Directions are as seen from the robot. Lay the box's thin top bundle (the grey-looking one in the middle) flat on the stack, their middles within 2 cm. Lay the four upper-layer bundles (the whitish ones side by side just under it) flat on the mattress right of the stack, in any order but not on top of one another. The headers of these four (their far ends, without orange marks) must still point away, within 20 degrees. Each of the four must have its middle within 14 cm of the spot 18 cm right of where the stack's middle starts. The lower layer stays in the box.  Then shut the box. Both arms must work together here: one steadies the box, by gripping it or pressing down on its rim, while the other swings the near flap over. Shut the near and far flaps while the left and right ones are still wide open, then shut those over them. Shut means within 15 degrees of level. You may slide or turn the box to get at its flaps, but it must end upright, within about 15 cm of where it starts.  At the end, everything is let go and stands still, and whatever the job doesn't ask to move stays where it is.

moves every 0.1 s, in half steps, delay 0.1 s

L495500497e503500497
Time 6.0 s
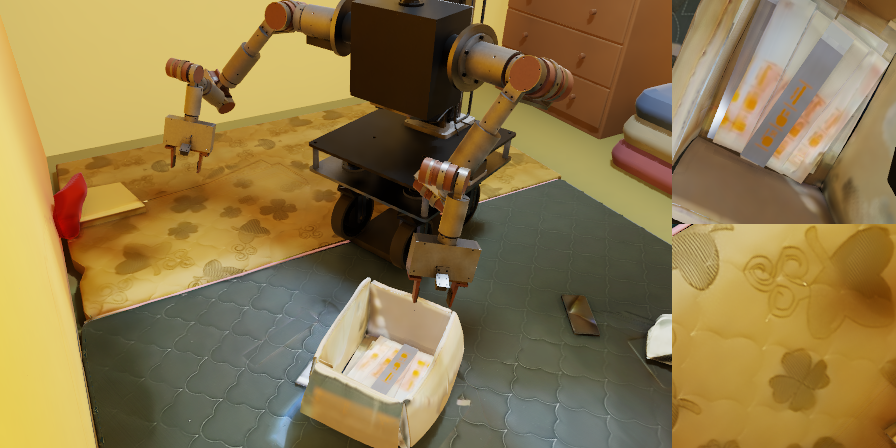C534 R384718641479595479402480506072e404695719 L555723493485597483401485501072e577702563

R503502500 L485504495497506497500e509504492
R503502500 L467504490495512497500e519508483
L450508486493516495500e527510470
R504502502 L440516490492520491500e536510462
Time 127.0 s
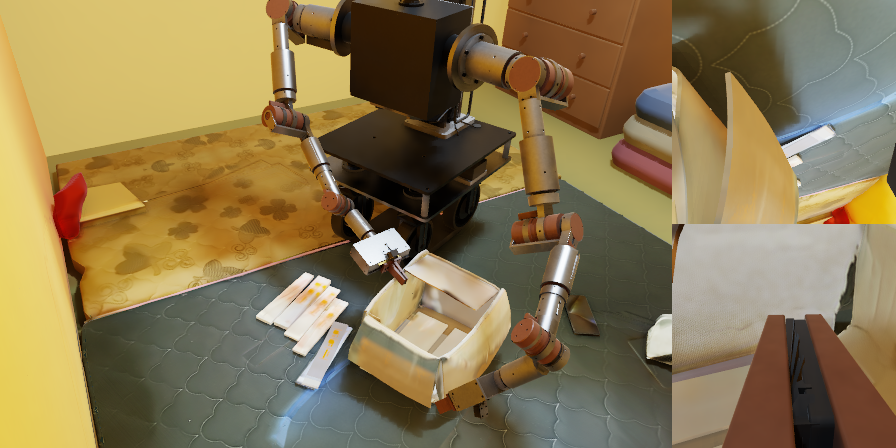C534 R547751544554530421417500444000e471686656 L565766457446580527425469442072e627682507

R497504503
R496504501
R496506501
R499506501
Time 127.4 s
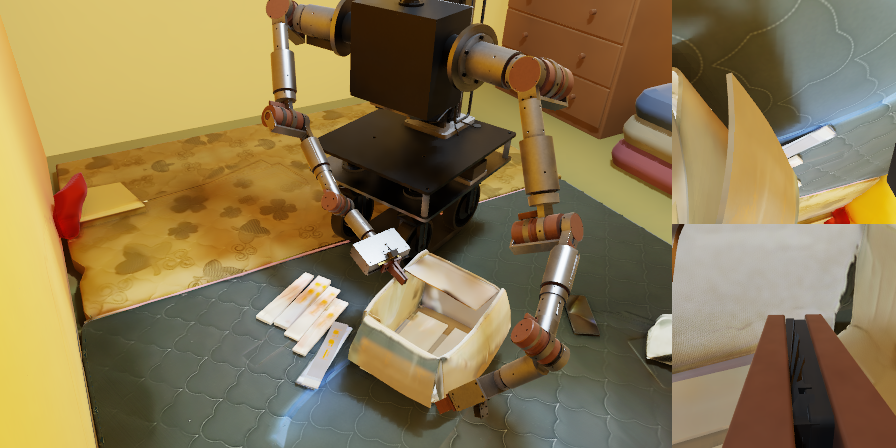C534 R547751544554530421417500444000e471686656 L565766457446580527425469442072e627682507

R499504501
R499504501
R496506501
R496506501
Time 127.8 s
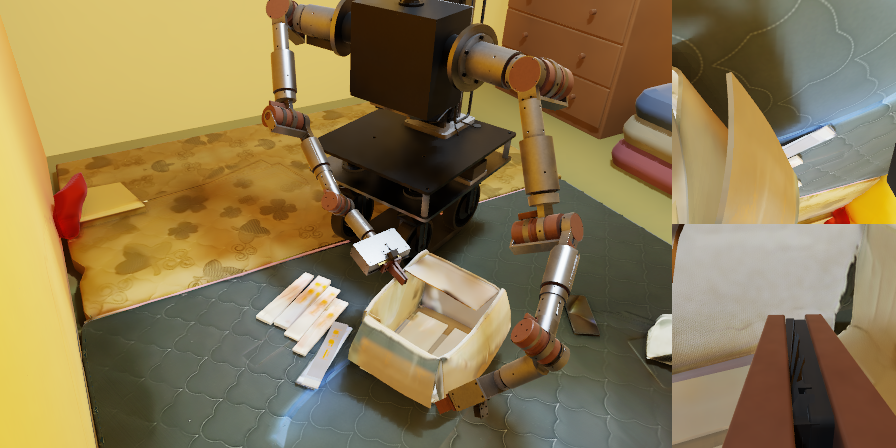C534 R547751544554530421417500444000e472686656 L565766457446580527425469442072e627682507

R499504501 L493510504
R499504501 L487518509
R497504503 L482520513
R497504503 L482520510
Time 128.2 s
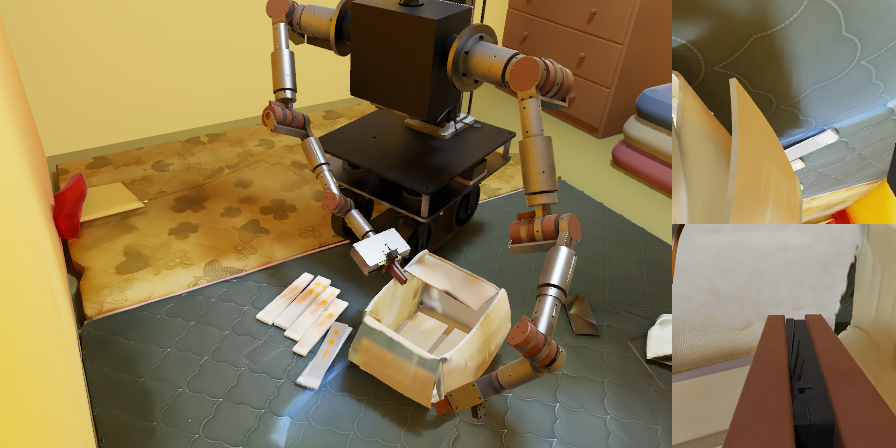C534 R547751544554530421417500444000e472686656 L564769459446580527425469442072e625682507

R497506500 L482520510503502500500e472496496
R497506500 L490512507e479494495
R499504501 L486510505
R497504503 L484516509
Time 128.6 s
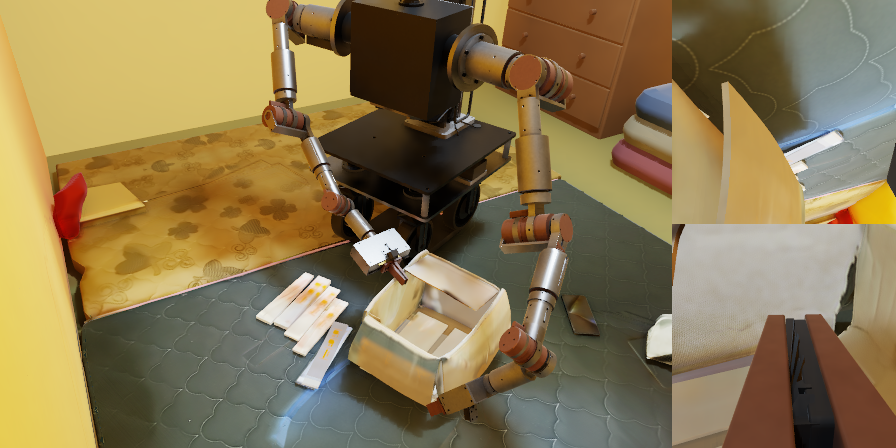C534 R547751544554530421417500444000e472686656 L561773461446580528424470442072e621682507

R497506503 L482518510
R497506500 L482520510
R497504500 L481520512
R497504503 L490512507
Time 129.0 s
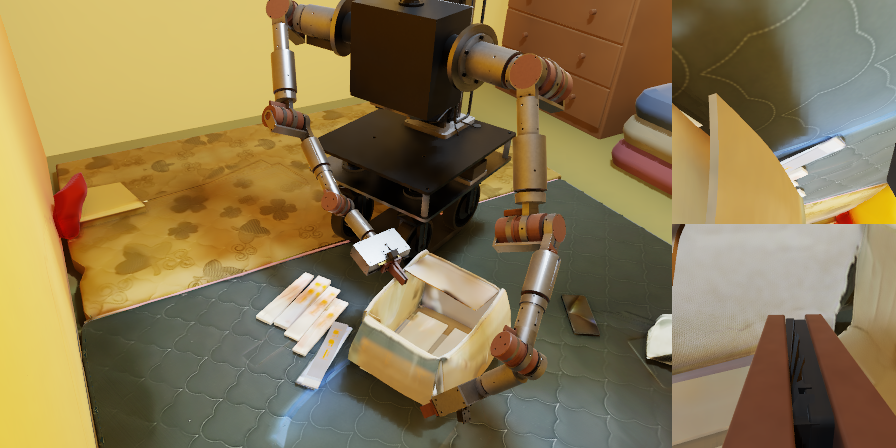C534 R547751544554530421417500444000e472686656 L557777463446580528425470442072e617682507

R497504503 L487504509
R499504501 L481504515
R497506500 L481506520
R497504500 L482506522
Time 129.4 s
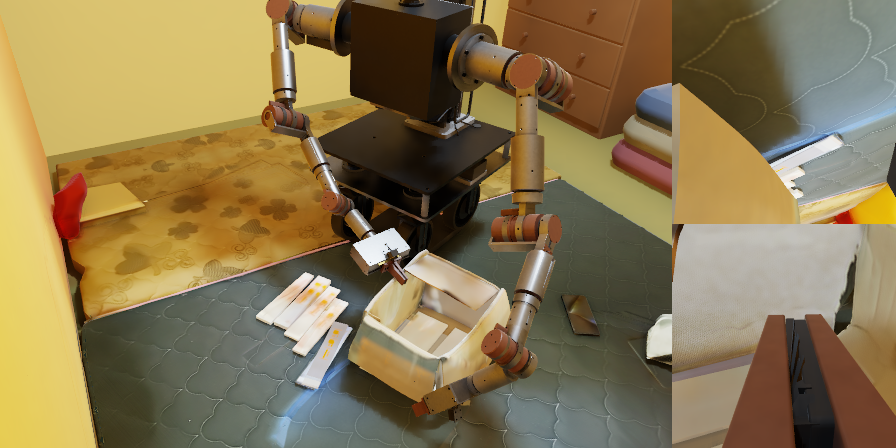C534 R547751544554530421417500444000e471686656 L553777464446580528424469442072e616684508

R497504503 L478506520
R497506503 L479506519
R497506500 L488502514
R497504500 L490500495501496499500
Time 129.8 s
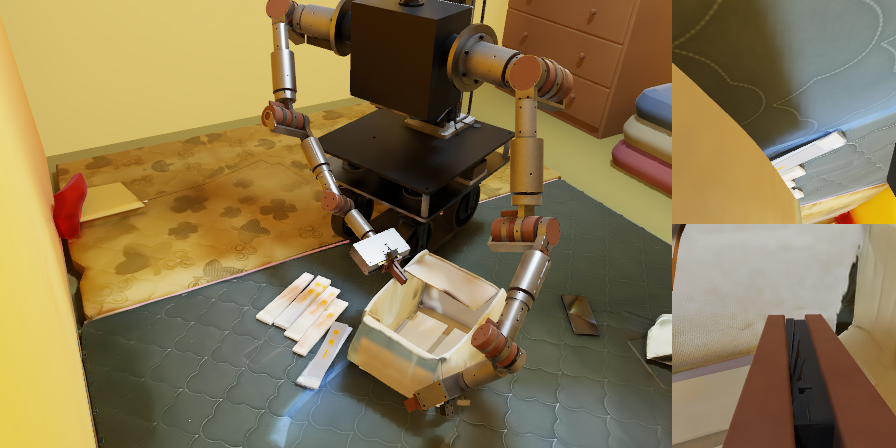C534 R547751544554530421417500444000e471686656 L549778468446579528425469442072e616687511

R499504501 L487498479501492499500
R497506503 L483494475503490500500
R496504501 L483494475503490500500
R497504500 L488494484500494500500
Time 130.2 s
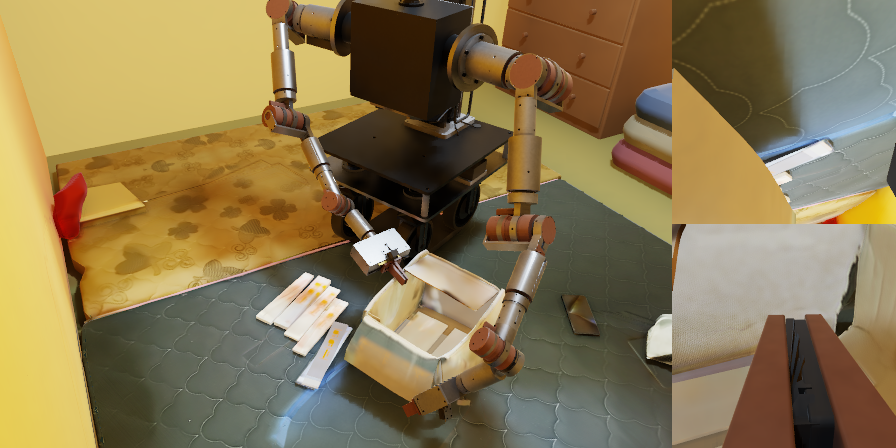C534 R547751544554530421417500444000e472686656 L548779465446580527428472437072e613684509

R499504501 L483478475506484500500
R497504503 L478462461508470500500
R496506501 L477438462510476505500e519498497
R497506500 L483424472511488509500
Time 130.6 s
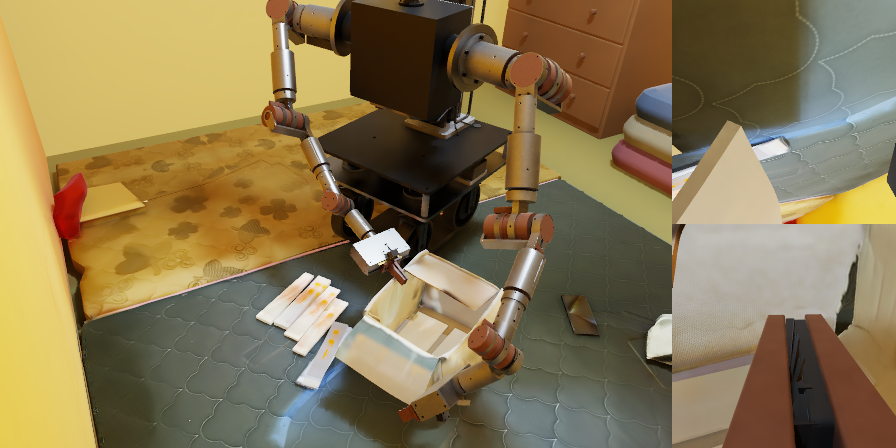C534 R547751544554530421417500444000e471686656 L543771458441577522439474425072e612681507

R499504501 L491412487513498515500
R497504503 L496404498515508519500
R496504501 L512406519512518516500
R497506500 L521406535509524516500
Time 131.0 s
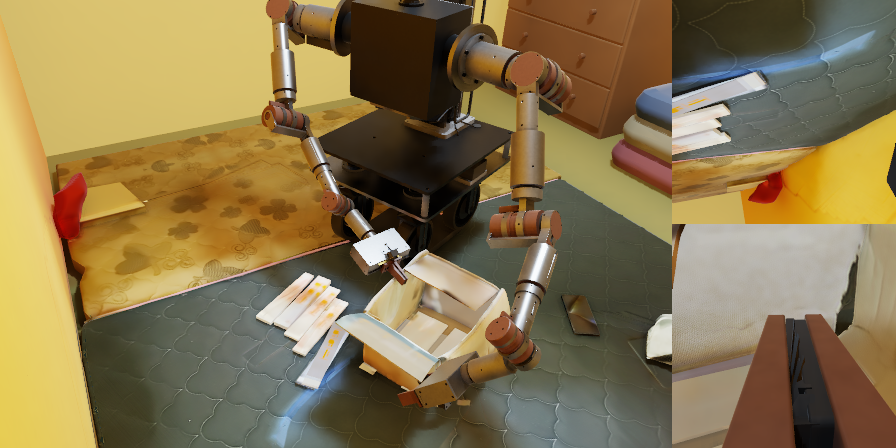C534 R547751544554530421417500444000e471686656 L542754459434569531438475425072e615678504

R499504501 L521444532504516510500
R499504501 L516478521499506501500
R496504501 L517490522499506499500
R497504500 L516490521501506499500
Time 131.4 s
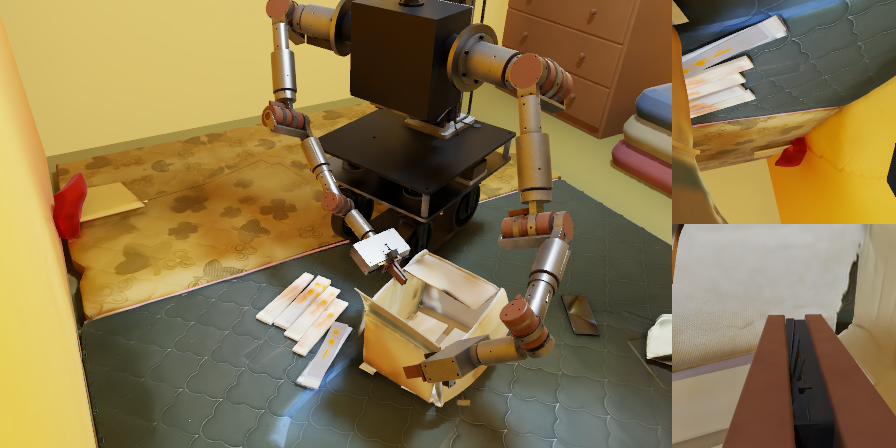C534 R547751544554531421417500444000e471686656 L545743464434564540432473432072e621680505

R499504501 L509492513
R499504501 L509492513499504499500
R496504501 L512490519
R499504501 L514488522500504500500
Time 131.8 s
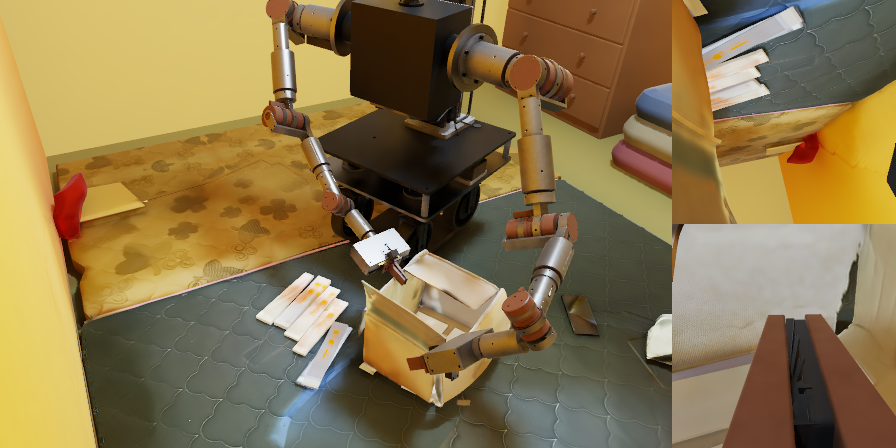C534 R547751544554531421417500444000e471686656 L548740469437565542430474434072e625682507

R499504501 L517490522500506500500
R497504500 L511492512
R497504500 L508496515497502497500
R499504501 L510498523496504496500
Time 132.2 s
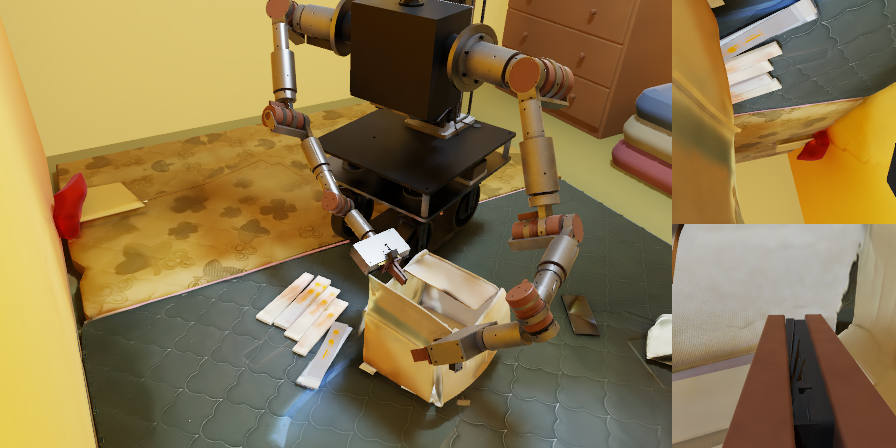C534 R547751544554531421417500444000e471686656 L550738472438566543427474437072e630684510

R497504503 L514500525496504496500
R496504501 L514500525496502496500
R497506500 L512500522496502496500
R499504501 L512500522496504496500
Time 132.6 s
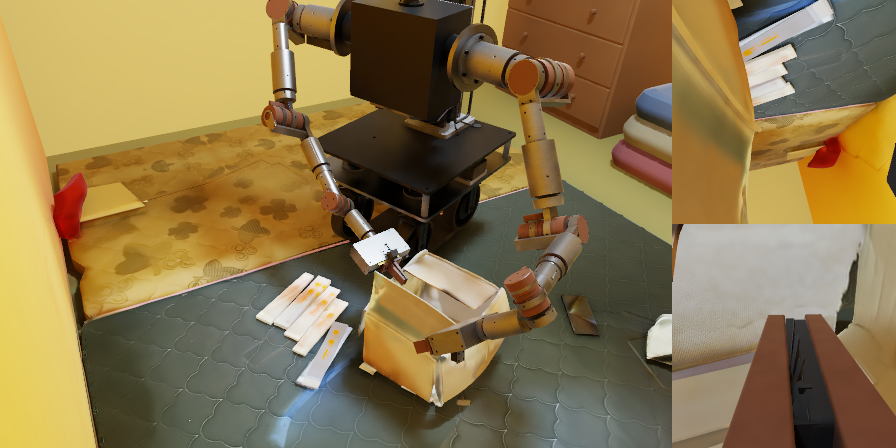C534 R547751544554530421417500444000e471686656 L553738477441569543425474439072e634687513

R499504501 L513500523495504497500
R496504501 L514500525495502497500
R497504500 L516500526496502496500
R499504501 L512500522
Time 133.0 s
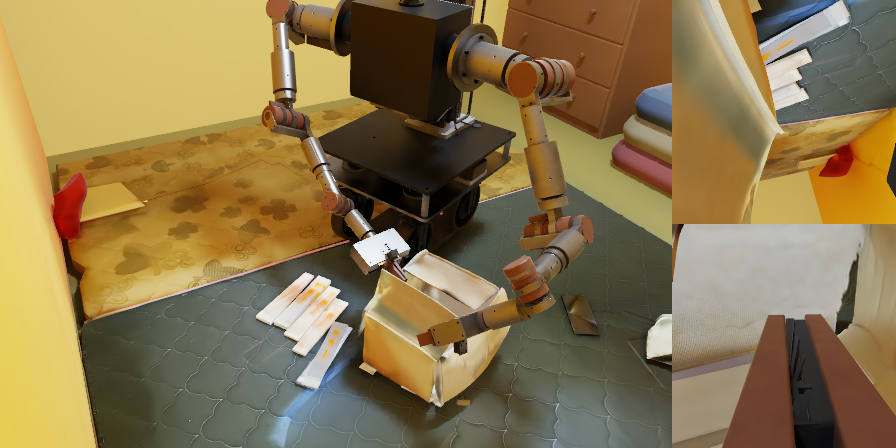C534 R547752544554531421417500444000e471686656 L555738482444572541423474442072e638689516

R499504501 L509506522496504498500
R497504503 L506510524495504497500
R496504501 L507510526495504497500
R497504500 L507510526496504498500
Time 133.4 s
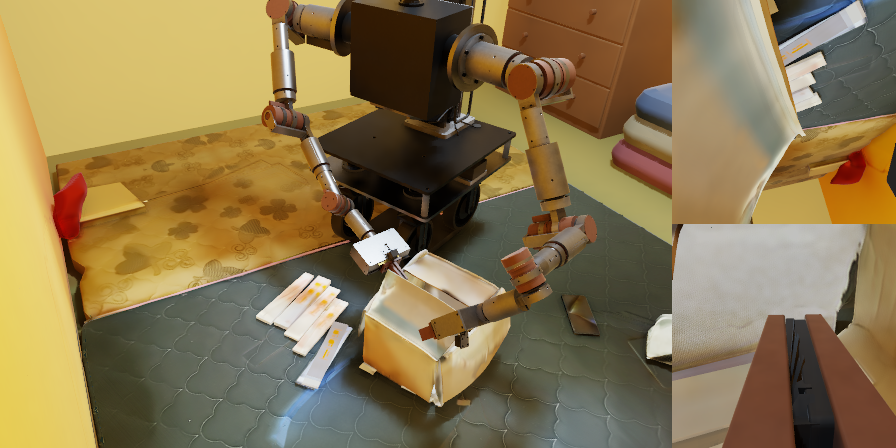C534 R547752544554531421417500444000e471686656 L557739486447574540421473445072e641691519

R499504501 L507512526496504498500
R499504501 L508512527496504498500
R497504500 L507510526495502497500
R497504500 L506510524495502497500
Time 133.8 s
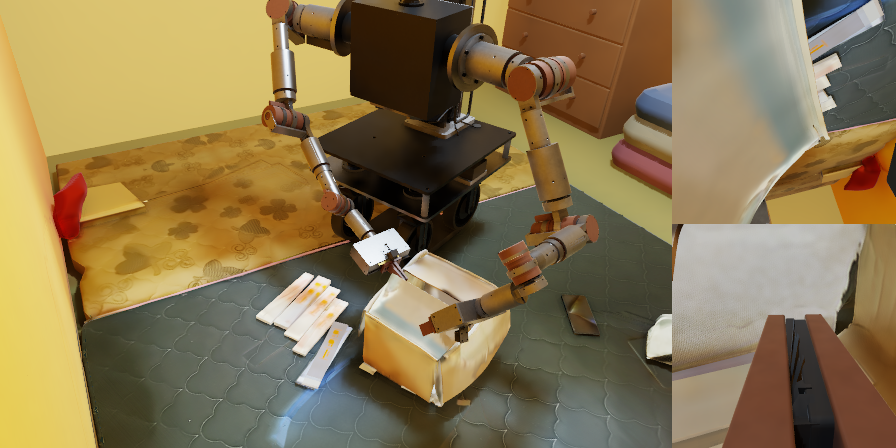C534 R547752544554531421417500444000e471686656 L559741492449576539419472448072e644693523

R499504501 L507518520
R497504503 L509524513497502500500
R496504501 L509526510
R497504500 L509526510499502499500
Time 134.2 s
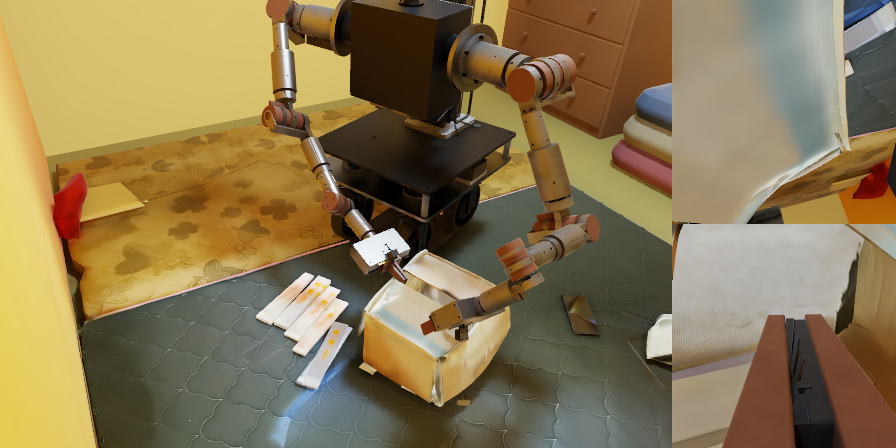C534 R547752544554531421417500444000e471686656 L560745495450578537418472450072e647695526

R499504501 L509524510497502497500
R499504501 L508520509
R497504500 L508520509497502500500
R497504500 L507518507
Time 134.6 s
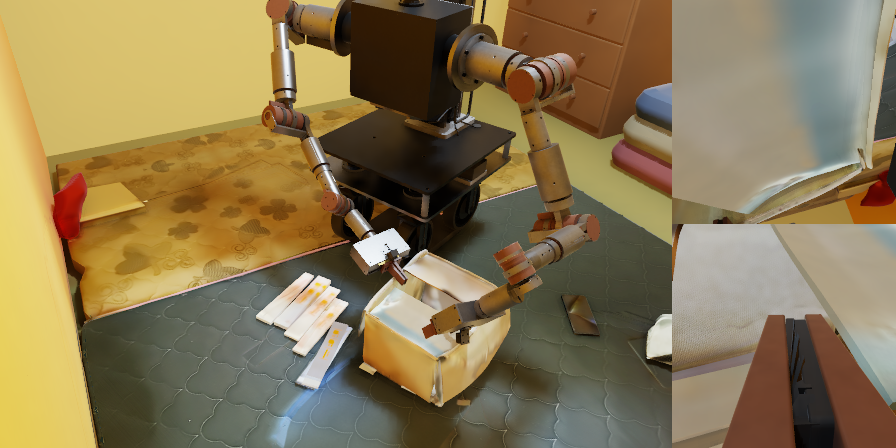C534 R547752544554531421417500444000e471686656 L562750497451579537417472451072e648697528

R499504501 L505510506
R499504501 L501504501
R496504501
R496504501 L500464500
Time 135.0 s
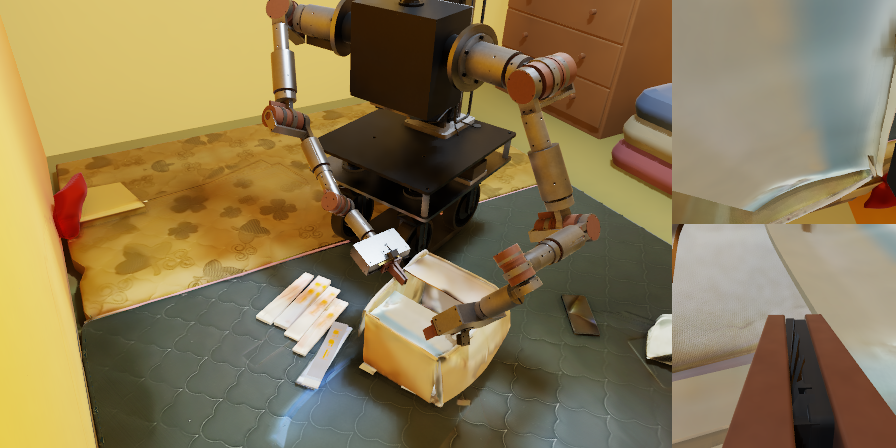C534 R547752544554531421417500444000e472686656 L562752498451579536417471452072e649697529

R499504501 L500430500
R499504501 L500452497
R497504500 L499488499
R497504500
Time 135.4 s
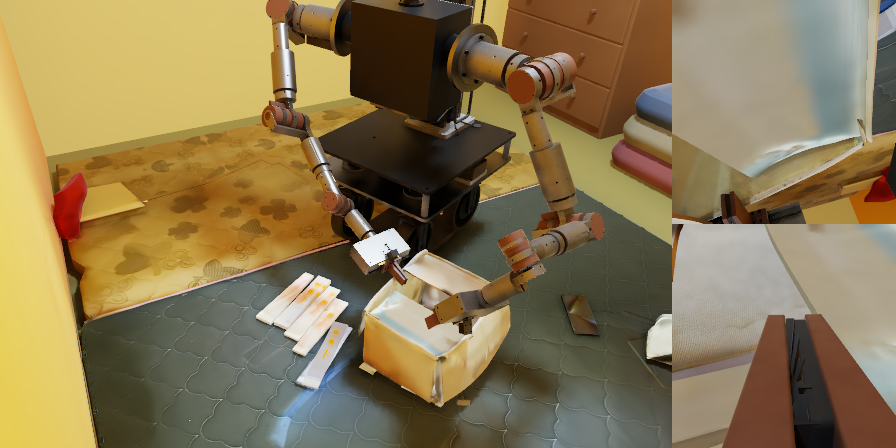C534 R547752544554531421417500444000e471686656 L563743498452580537417471452072e650695528

R499504501
R497504503
R496504501
R497504500
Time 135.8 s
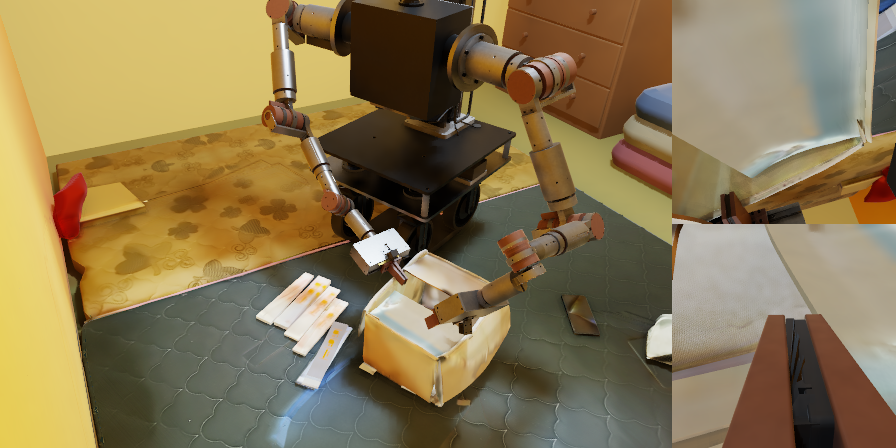C534 R547752544554531421417500444000e471686656 L563743498452580537417471452072e650696528

R499504501
R499504501
R497504500
R491476505501500499540
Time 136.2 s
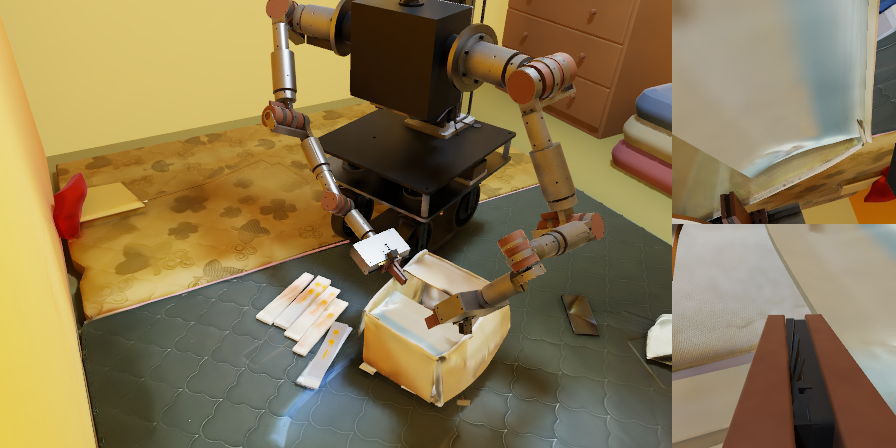C534 R547752544554531421417500444000e470686656 L563743498452580537417471452072e650696528

R488446511501500499540
R462428521500498503540
R443418527499498501533
R422428530499500501520
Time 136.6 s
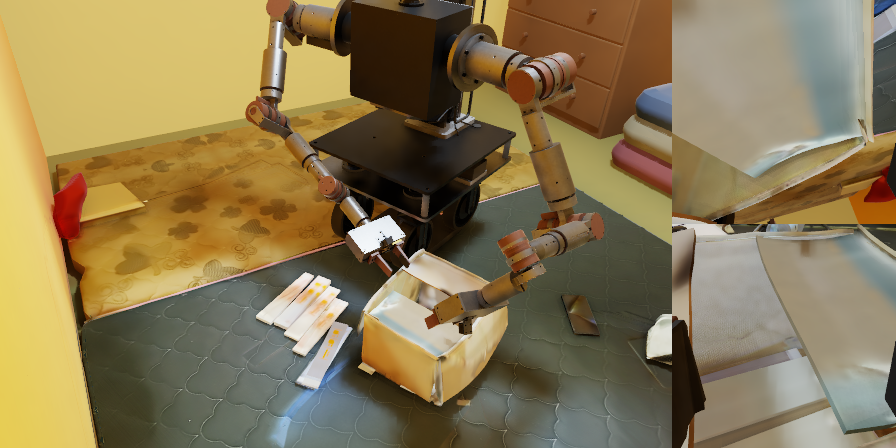C534 R542741548553532422417501444061e453686656 L563743498452580537417471452072e650696528

R412436531
R408438529
R406440530
R406440530
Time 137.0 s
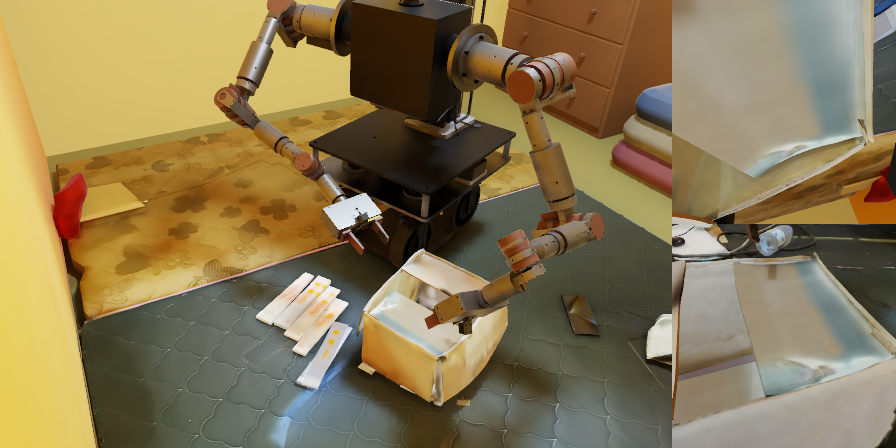C534 R525727555553532422417501444073e428679659 L563743498452580537417471452072e650696528

R408440529
R408438529
R408438529
R408438529
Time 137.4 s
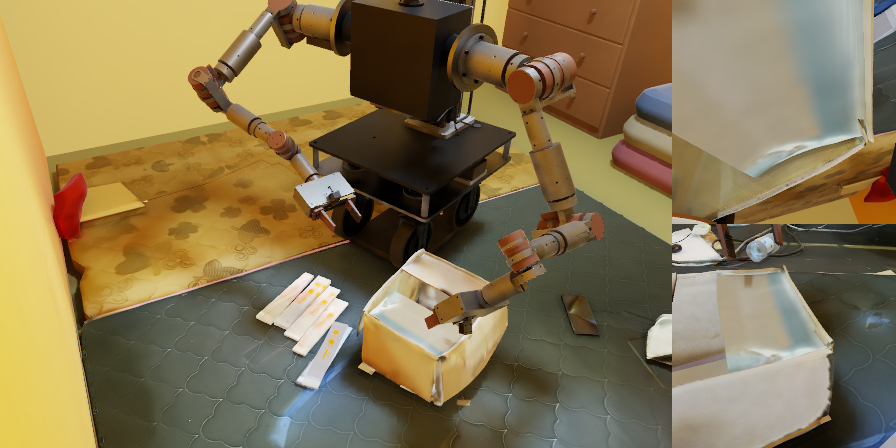C534 R506714562553532422417501444073e408668664 L563743498452580537417471452072e650696528

R406438530
R408438529
R408438529
R408436529
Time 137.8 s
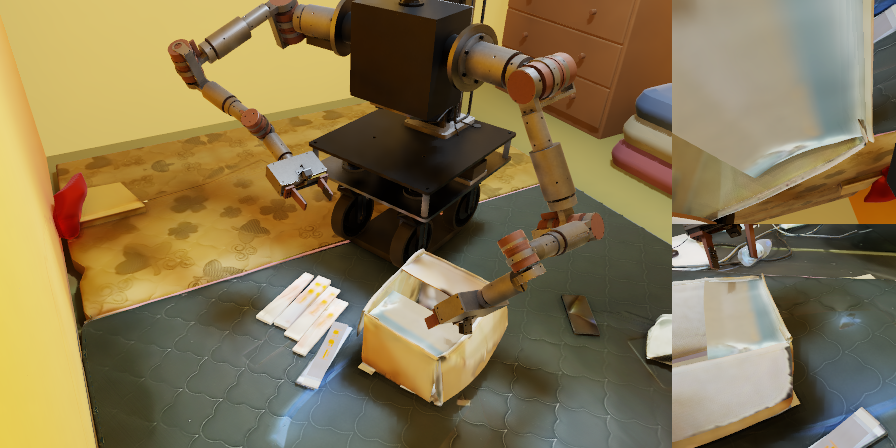C534 R488701568553532422417501444073e392652673 L563743498452580537417471452072e650696528

R406436530
R406436530
R408436529
R444462515
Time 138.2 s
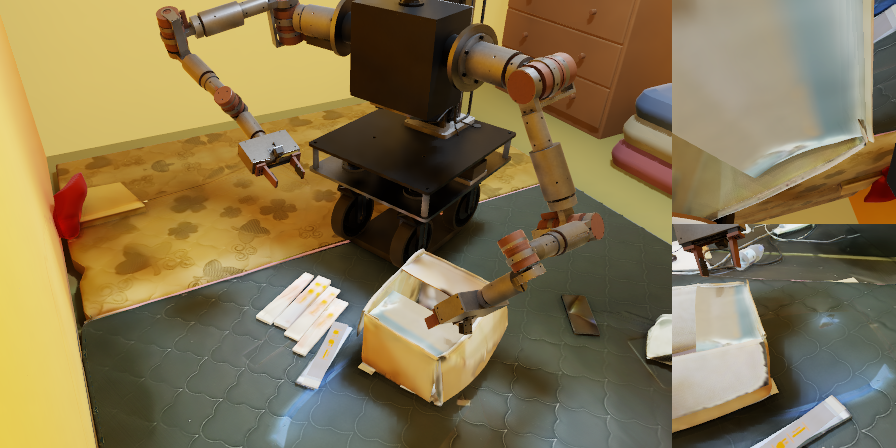C534 R469688575554532422417501444073e381634683 L563743498452580537417471452072e650696528

R481488503
hold
hold
hold
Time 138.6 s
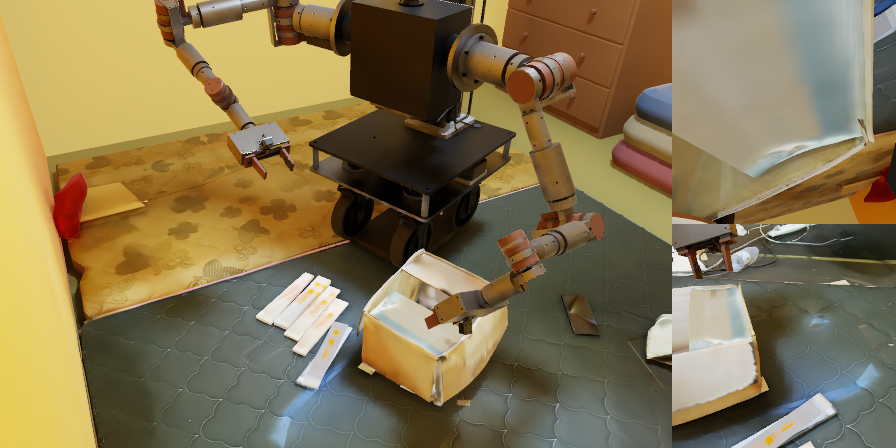C534 R464684577553532421417500444073e379627687 L563743498452580537417472452072e649696528

hold
L500502508499506499500e496500496
L494512529495522494500e485500492
L490522555489540488500e470504487
L488526573485556486500e458504484
L490524582481568485500e449504482
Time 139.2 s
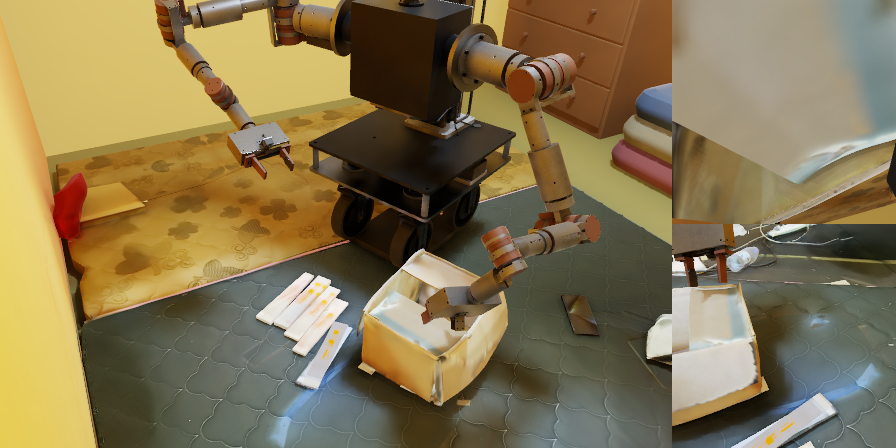C534 R464684577553532421417500444073e379627687 L562747507466585541407475473072e645696526

L493520579480576483500e440504481
L495512569478580485500e436502480
L494502556475576487500e439500483
L495496542477570489500e443500487
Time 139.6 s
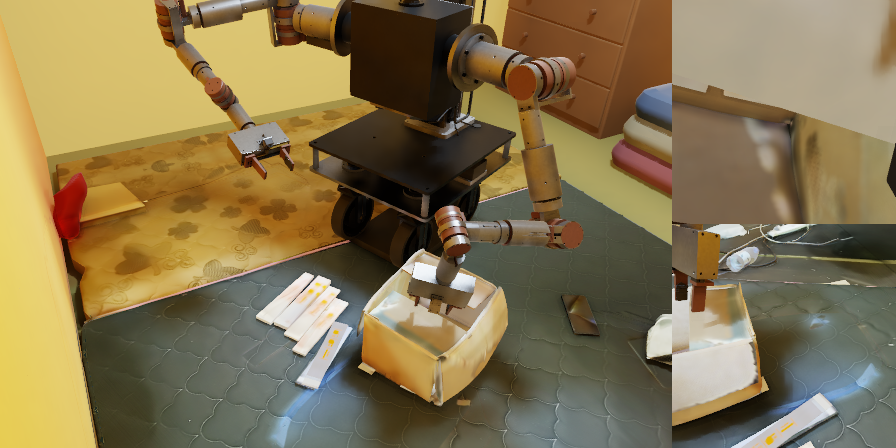C534 R464684577553532421417500444073e379627687 L562751522500593536405488530072e634697522

L494492529481560490500e450498489
L493490519485544495500e462496491
L497494511490526498500e479498495
L498498504496510498500e490500498
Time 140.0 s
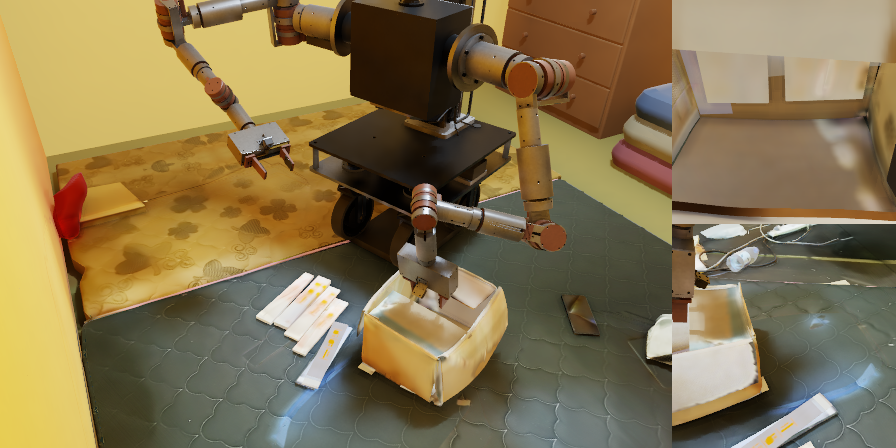C534 R464684577553532421417500444073e379627687 L561750527516596520424499565072e624696520

hold
hold
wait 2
L501510501
L505522503
